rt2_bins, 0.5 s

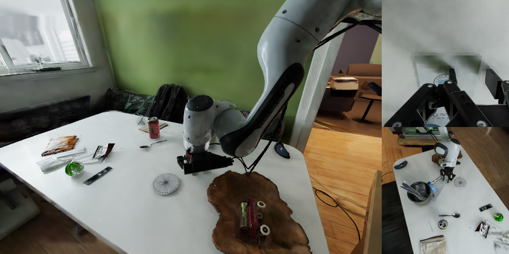R 636 240 13, 30 -17 -94, 47 88 -1, 44. Camera 247 563 447, 71 -57 -43, -63 -77 -2

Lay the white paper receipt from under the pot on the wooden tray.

0 128 127 128 127 128 128 246
